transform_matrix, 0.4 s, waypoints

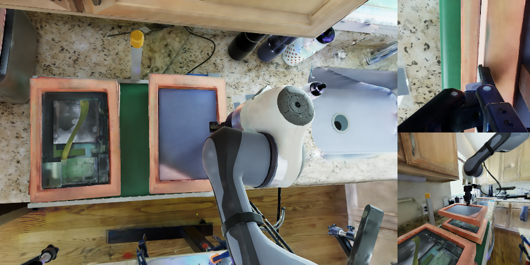R 547 -54 225, 0 1 -100, 1 100 1, 25. Camera 452 199 934, 13 -25 -96, -4 -97 24
matrix: -1.000 0.010 0.002 0.547 0.010 1.000 0.015 -0.054 -0.002 0.015 -1.000 0.225; gripper: 0.025

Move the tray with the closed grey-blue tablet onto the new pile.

matrix: -1.000 -0.005 0.001 0.548 -0.005 1.000 0.001 -0.068 -0.001 0.001 -1.000 0.168; gripper: 0.000
